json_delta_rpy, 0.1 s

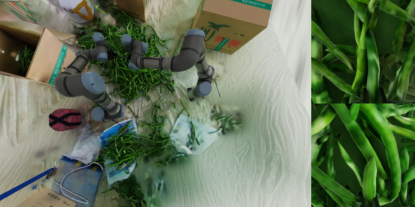R 466 74 73, 0 0 -100, 5 -100 0, 11. L 535 274 62, 0 0 -100, -6 100 0, 14. Camera -101 -13 1154, 8 -2 -100, -23 -97 0

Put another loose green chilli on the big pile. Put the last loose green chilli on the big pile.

{"right": {"position": {"x": -0.1, "y": -0.2, "z": 5.8}, "grip": 0.46}, "left": {"position": {"x": -0.2, "y": 0.0, "z": 6.4}, "grip": 0.46}}
